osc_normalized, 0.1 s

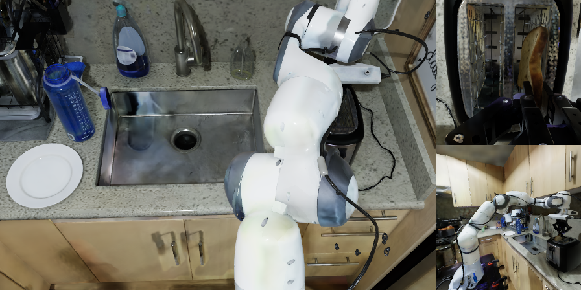R 682 -244 217, -2 3 -100, 4 100 3, 11. Camera -66 94 1096, 56 -3 -83, -5 -100 0

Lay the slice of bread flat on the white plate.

[-0.003, -0.007, 0.117, 0.023, 0.000, 0.013, 0.75]
